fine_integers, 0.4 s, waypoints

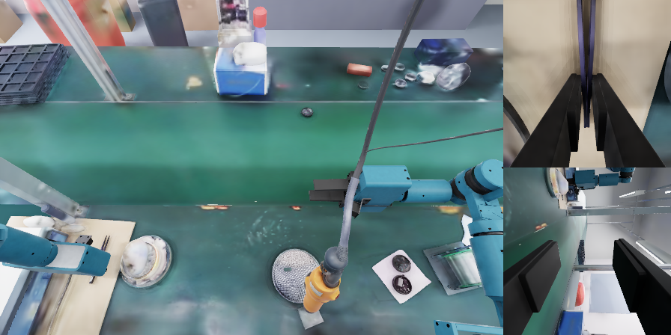R 546 -159 146, 0 100 -1, 0 1 100, 42. L 408 350 18, 1 1 -100, -6 -100 -1, 8. Camera 324 -31 617, 51 2 -86, 1 -100 -2
54645,-15932,14639,89,22270,22147,4230,40843,35047,1755,-31312,882,-109,822

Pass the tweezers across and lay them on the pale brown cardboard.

54633,-15793,14661,108,22311,22079,4286,40743,34986,1551,-31338,849,-104,537
